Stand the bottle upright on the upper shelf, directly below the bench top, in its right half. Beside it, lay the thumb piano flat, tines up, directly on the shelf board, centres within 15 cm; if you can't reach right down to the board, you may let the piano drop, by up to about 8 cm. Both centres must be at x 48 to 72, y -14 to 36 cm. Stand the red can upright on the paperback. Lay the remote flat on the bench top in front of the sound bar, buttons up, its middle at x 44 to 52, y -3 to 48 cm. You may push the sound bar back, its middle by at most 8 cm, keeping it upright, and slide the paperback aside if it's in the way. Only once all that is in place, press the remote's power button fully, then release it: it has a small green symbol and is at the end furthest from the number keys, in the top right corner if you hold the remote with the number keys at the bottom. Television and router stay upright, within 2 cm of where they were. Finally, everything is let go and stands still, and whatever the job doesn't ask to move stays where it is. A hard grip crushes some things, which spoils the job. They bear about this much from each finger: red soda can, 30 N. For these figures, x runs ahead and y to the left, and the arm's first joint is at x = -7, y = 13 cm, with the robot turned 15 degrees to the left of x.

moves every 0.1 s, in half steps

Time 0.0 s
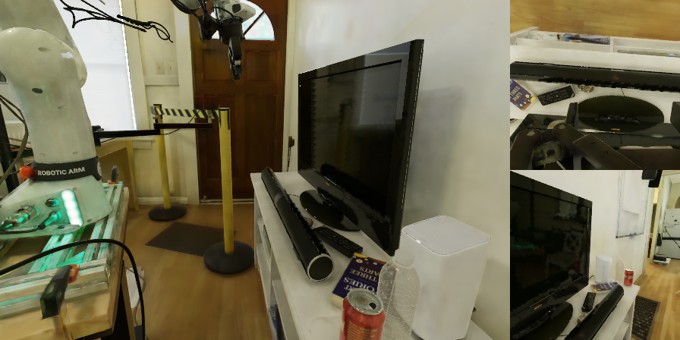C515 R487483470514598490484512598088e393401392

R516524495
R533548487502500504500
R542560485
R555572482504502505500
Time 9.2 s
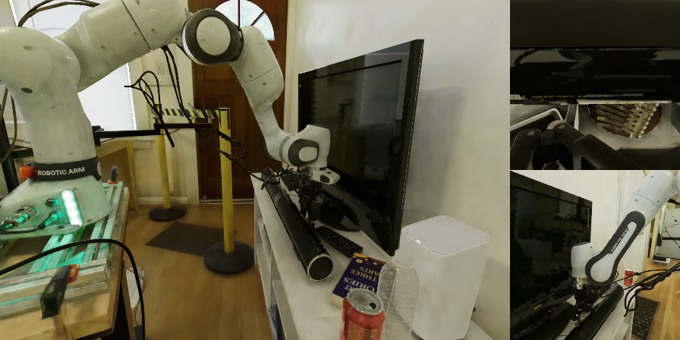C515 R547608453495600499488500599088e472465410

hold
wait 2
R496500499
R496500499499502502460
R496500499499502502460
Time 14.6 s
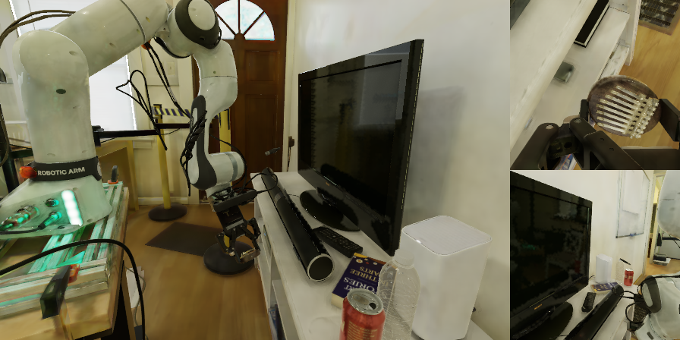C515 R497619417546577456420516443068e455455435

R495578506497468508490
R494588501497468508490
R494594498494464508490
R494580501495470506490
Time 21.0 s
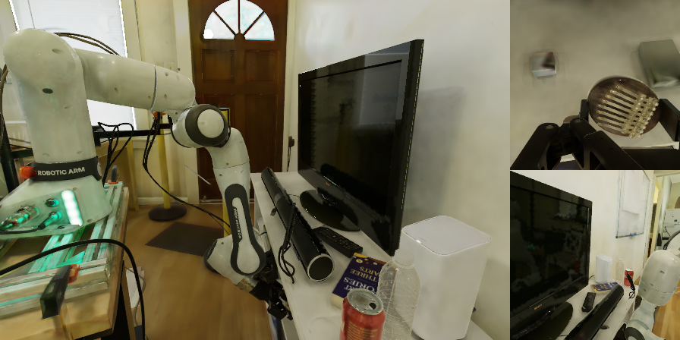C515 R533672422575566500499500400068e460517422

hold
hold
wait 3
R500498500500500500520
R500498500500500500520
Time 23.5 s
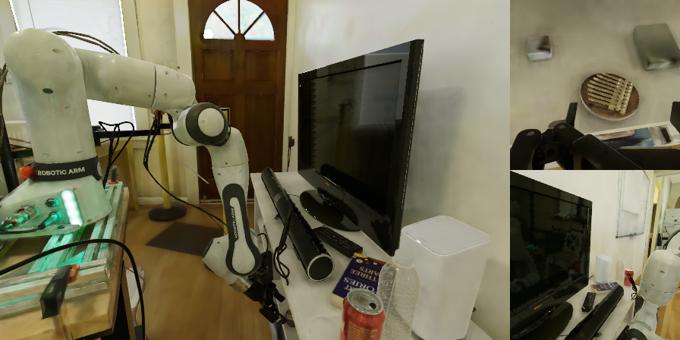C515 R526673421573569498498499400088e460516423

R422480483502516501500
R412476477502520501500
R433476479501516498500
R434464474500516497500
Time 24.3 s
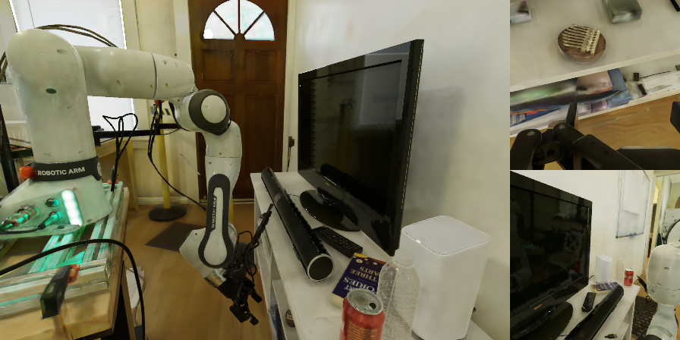C515 R505669416568572490486500401088e461505429

R450392444499520492500
R466358433499520489500
R480334431497518488500
R492366451499512489500
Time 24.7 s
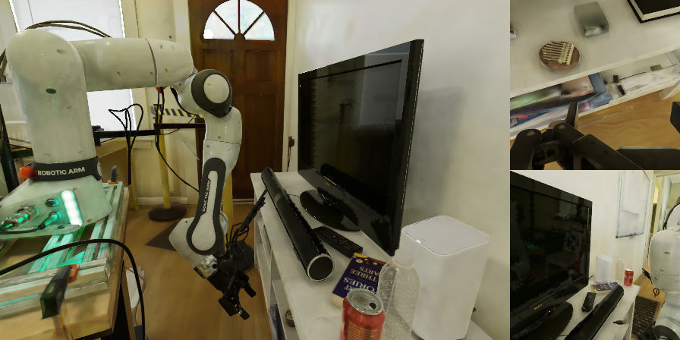C515 R499655408568571485479499402088e463493430

R499358449497512488500
R504352445497512485500
R505338438497512485500
R506326434498512483500
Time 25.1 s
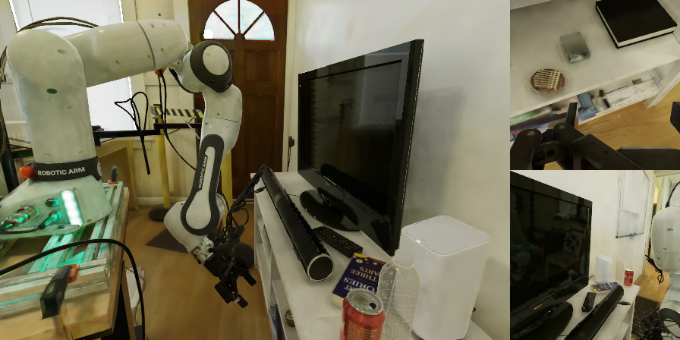C515 R499638401570569481475498403088e464477431

R507364452498510486500
R506362454499508484500
R507356452499508484500
R508340443498510483500
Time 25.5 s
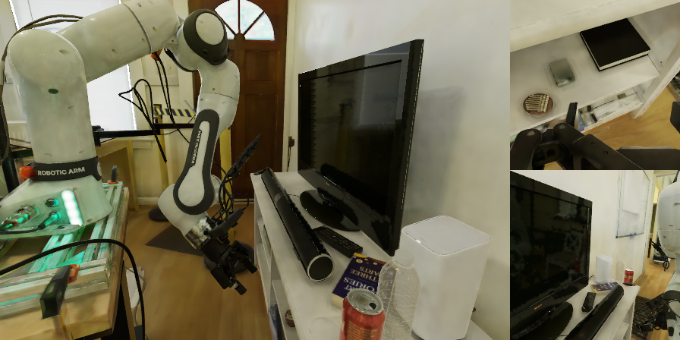C515 R499620394571566476470498405088e461461429

R510328442498510483500
R511364460499506484500
R511364460501506486500
R514360455499506484500
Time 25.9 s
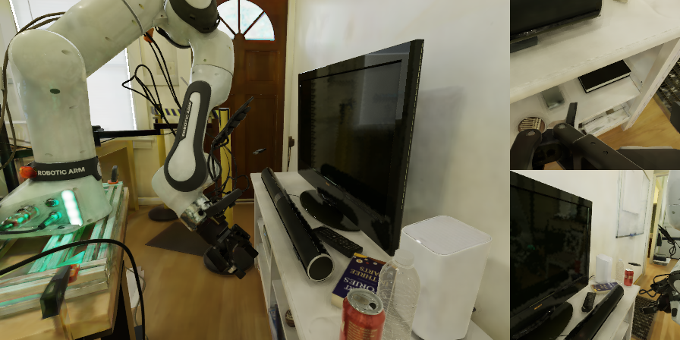C515 R500602386573563473466498406088e457446426

R534352440498508483500
R550346430498508480500
R561368431496508482500
R567392436495508484500
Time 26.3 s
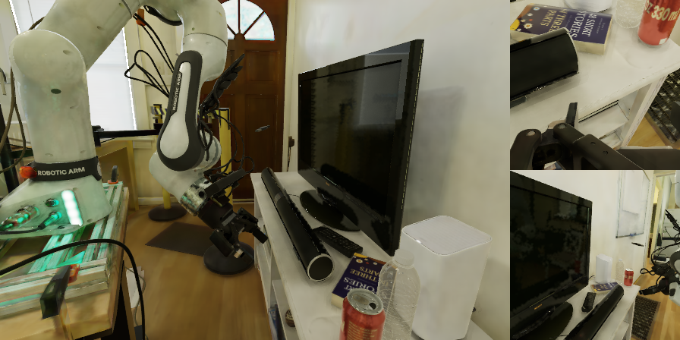C515 R507585376576557469463499407088e452433419

R568416441495508486500
R554442456496506489500
R561456454496504492500
R574464451495504491500
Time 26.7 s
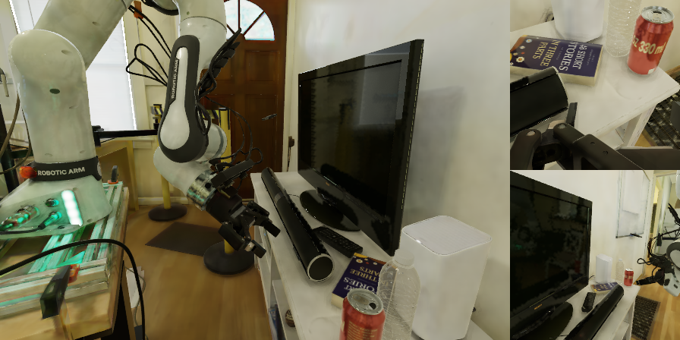C515 R513577370578552466460500408088e450429415

R588464442494506488500
R576470450495506491500
R578474449495506491500
R582478447495506491500
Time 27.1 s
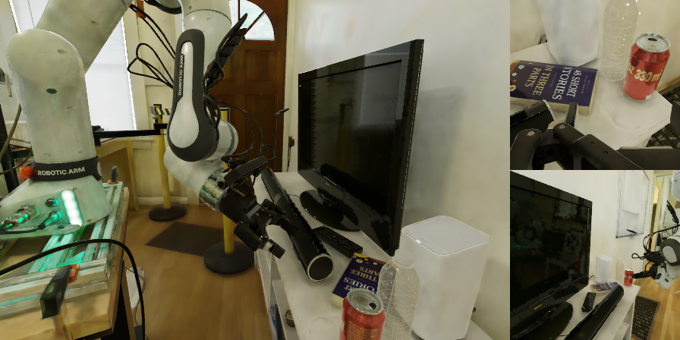C515 R523573364580548463458500409088e452429412

R591478439495506491500
R576484448493504492500
R576486448493504492500
R571488451493504492500
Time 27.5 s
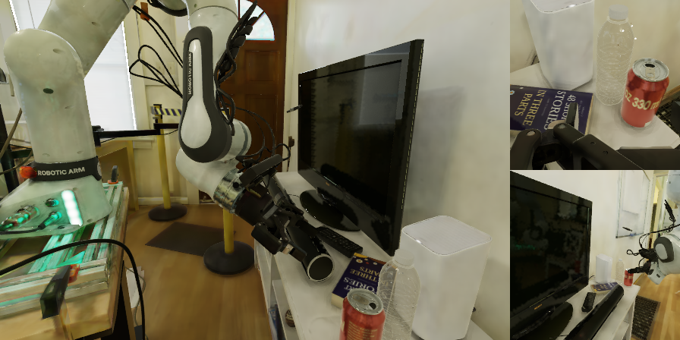C515 R532570357581544461456501410088e454430410

R571488454495502494500
R566490457495502494500
R553492465496502495500
R546492470496502495500
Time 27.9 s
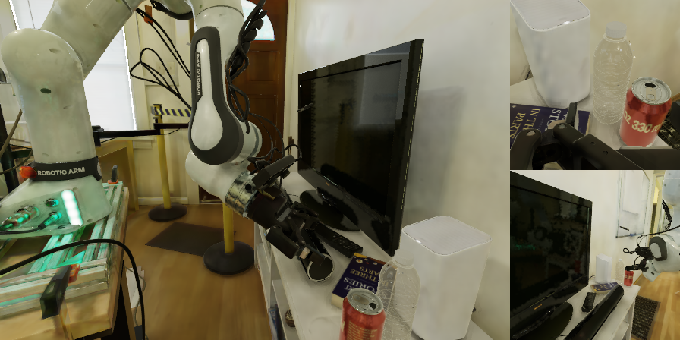C515 R538568352582541459455500411088e456432408

R542494475
R541494476
R538494477497502498500
R537492475e511520509
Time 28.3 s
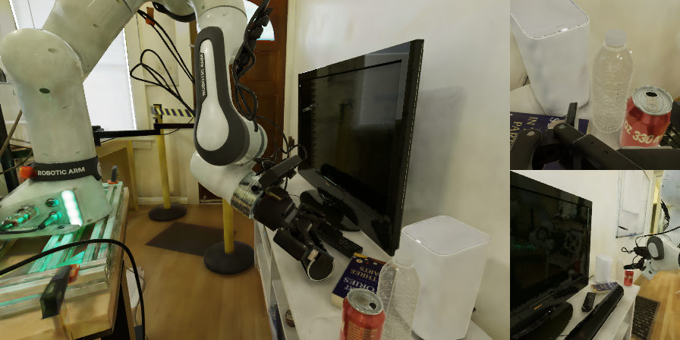C515 R542568350582540459455500411088e457434408

R536492477496502495500e513520510
R536492480496502495500
R531494486
R527496488
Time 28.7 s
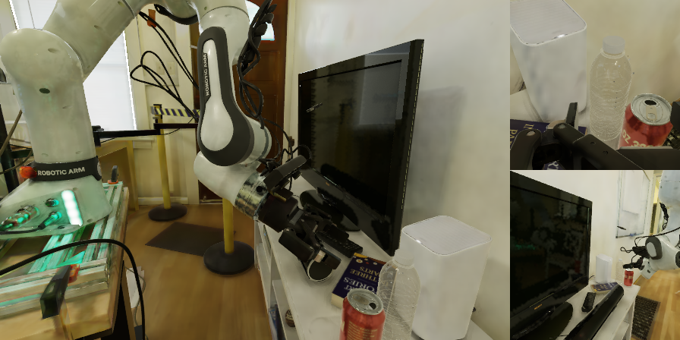C515 R544567348582539458454499411088e458435408

R523496490
R520496490
R519496492
R519496492
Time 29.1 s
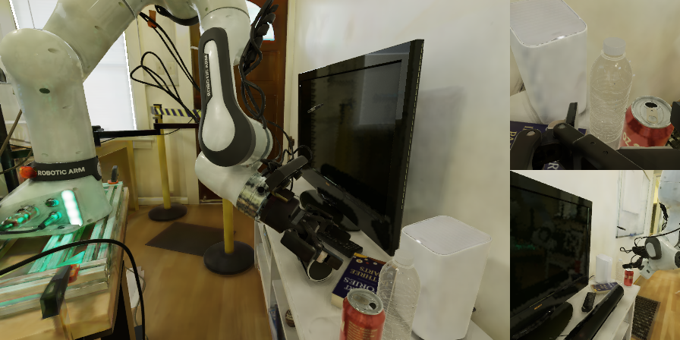C515 R545567348582538458455499411088e458435408

R516496492
R511498496
R506500499
hold
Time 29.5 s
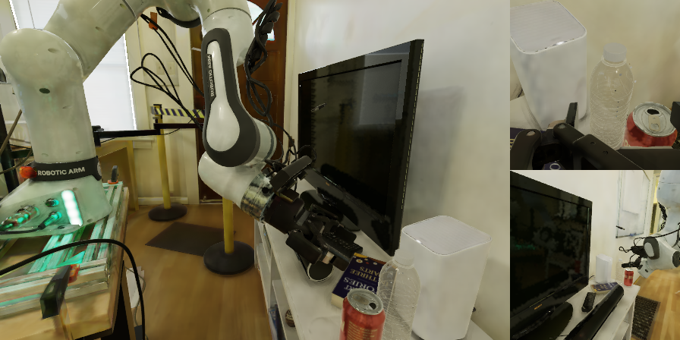C515 R547567347582537457454500411088e459436409

hold
hold
hold
hold
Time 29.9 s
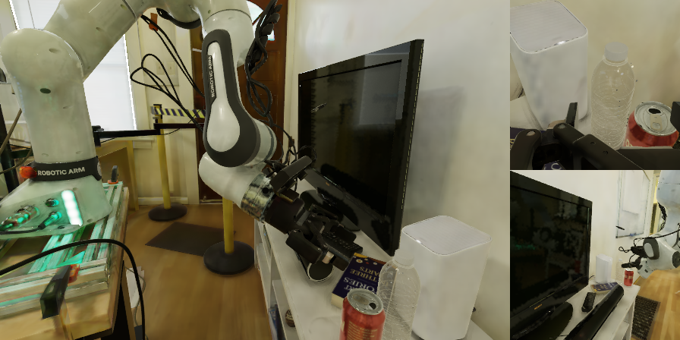C515 R547567347582537457454500411088e459437409

hold
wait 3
R514506495500506500500
R529514492500510500500
R548524484499510502500
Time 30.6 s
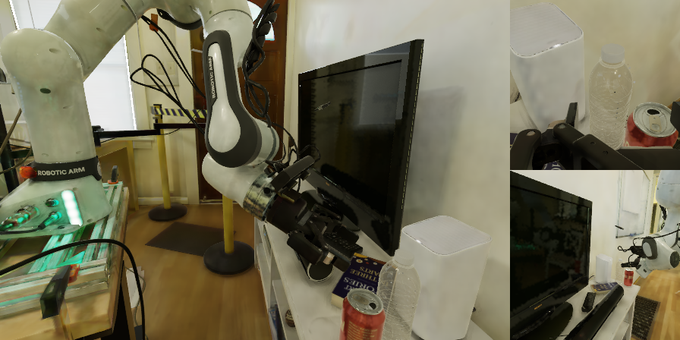C515 R548567346581537455451501413088e460438409

R563532478498508503500
R566538470498506503500
R561538464
R553536465
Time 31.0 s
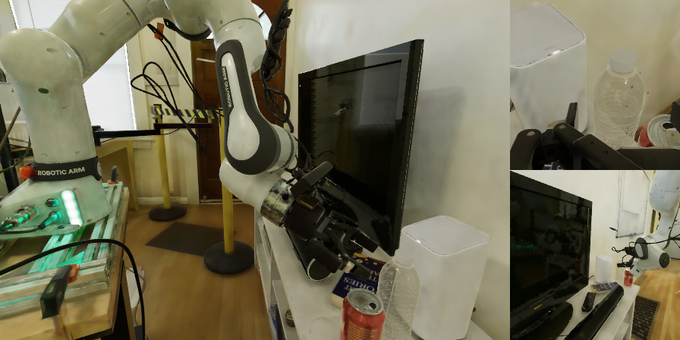C515 R556570343579537452448501415088e464443409

R543532470
R536528477
R531526483
R527524488
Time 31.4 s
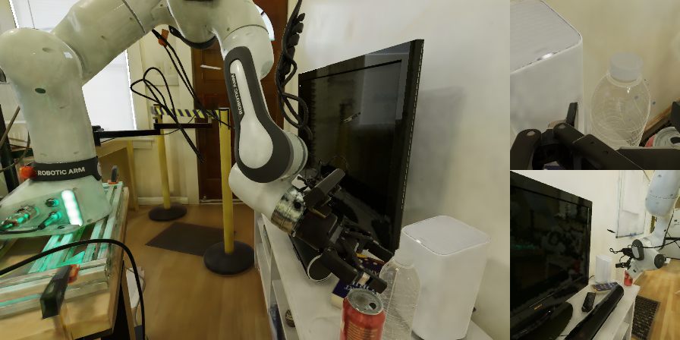C515 R561572340579537451447501415088e466448408

R520520490
R520518490
R519518489
R520518488
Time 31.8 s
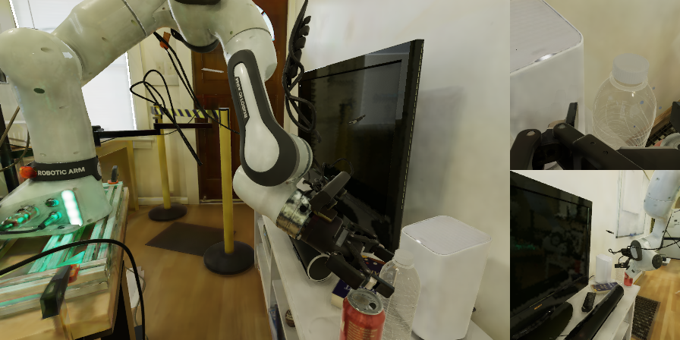C515 R563574339579537451447501415088e468450407

R516518489
R513516493
R508514496
R507512498
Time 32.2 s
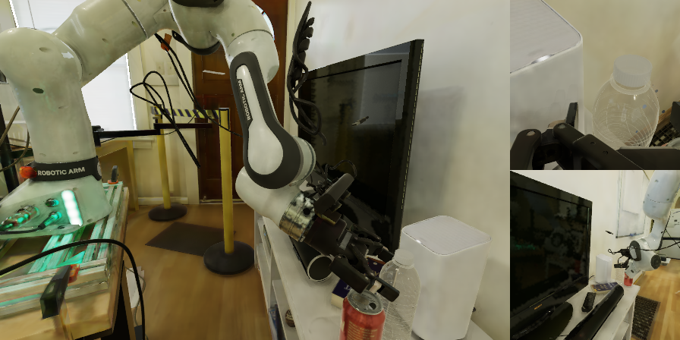C515 R564574338579537451447501415088e468451406

R504512498
R504510498
R504508495
R502504497
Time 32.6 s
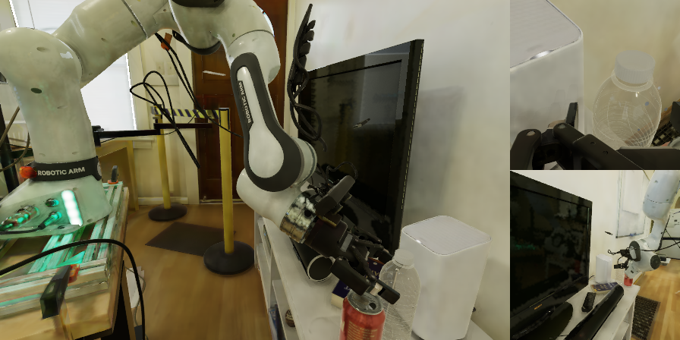C515 R565576338579538451447500415088e469451405

hold
hold
R499500504
R499498504
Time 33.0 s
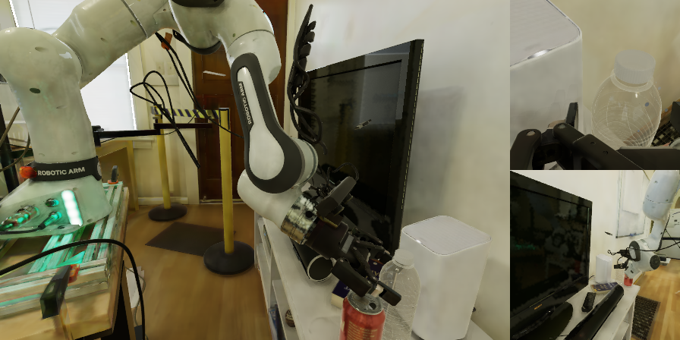C515 R565576338579538451447500415088e469452404

hold
hold
hold
R499498502500498500460
R500498500500498500460
